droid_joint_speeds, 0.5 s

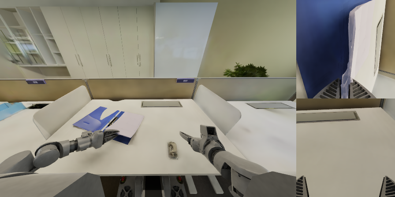R joints -122 -2 0 -173 13 -65 -19, 223 -248 117, 81 -10 -58, -12 -99 0, 119. L joints 110 50 -23 -103 -144 45 16, 289 259 46, 64 -63 -44, 44 -17 88, 12. Base. Camera -122 26 582, 87 0 -50, 0 -100 0

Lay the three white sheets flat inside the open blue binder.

[0.00, 0.00, 0.00, 0.00, 0.00, 0.00, 0.00, 0.00, -0.04, -0.01, 0.06, 0.09, 0.08, 0.04, -0.06, 0.77, 0.000, 0.000, 0.000]
